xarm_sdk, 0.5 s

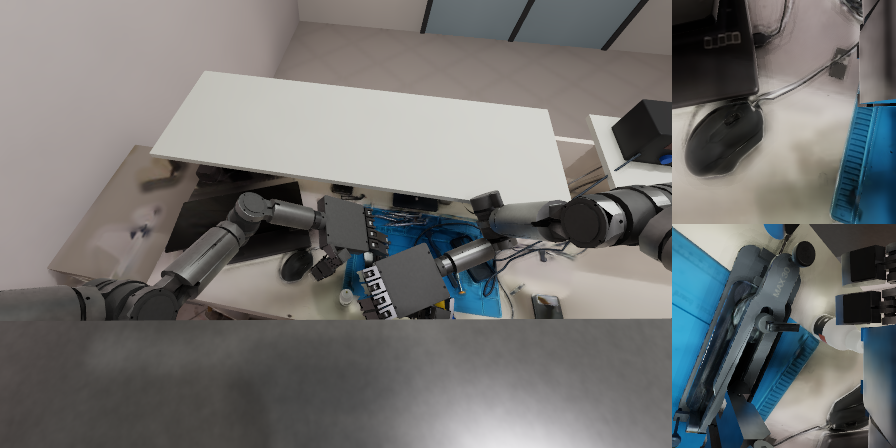R 184 -129 101, 13 7 -99, -36 -92 -12, 47, tips -108 -46 146, -124 -93 145, -103 -113 148, -51 -80 43, -35 -101 42. L 307 10 98, -7 49 -87, 72 -58 -38, 164, tips -105 7 160, -198 180 113, -175 203 111, -47 84 40, -29 104 40. Base. Camera 37 0 799, 47 0 -88, 0 -100 -1
right.set_servo_cartesian([184.0, -129.0, 100.8, -173.2, -5.5, -22.2])
right.set_gripper_position(245)
right.move_thumb(-107.7, -46.0, 146.4)
right.move_index(-124.5, -93.4, 145.4)
right.move_middle(-102.8, -113.3, 147.9)
right.move_ring(-51.1, -79.9, 42.7)
right.move_little(-34.7, -101.2, 41.6)
left.set_servo_cartesian([307.4, 10.0, 97.7, -156.2, -18.4, 43.2])
left.set_gripper_position(828)
left.move_thumb(-105.4, 6.9, 160.1)
left.move_index(-198.2, 180.3, 112.8)
left.move_middle(-175.1, 203.2, 111.0)
left.move_ring(-47.0, 83.9, 39.8)
left.move_little(-28.8, 103.6, 39.6)
base.move(0.0, 0.0, 0.0)

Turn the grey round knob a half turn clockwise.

right.set_servo_cartesian([180.4, -131.7, 81.4, -173.2, -4.9, -22.3])
right.set_gripper_position(171)
right.move_thumb(-108.1, -49.0, 144.2)
right.move_index(-117.3, -86.4, 143.4)
right.move_middle(-95.6, -105.8, 145.7)
right.move_ring(-51.2, -80.0, 42.6)
right.move_little(-34.7, -101.3, 41.5)
left.set_servo_cartesian([307.4, 10.0, 97.7, -156.2, -18.5, 43.0])
left.set_gripper_position(819)
left.move_thumb(-105.0, 6.5, 160.1)
left.move_middle(-175.2, 203.4, 111.5)
left.move_ring(-47.2, 84.0, 39.1)
left.move_little(-29.0, 103.7, 38.8)
base.move(-0.1, -0.1, 0.0)
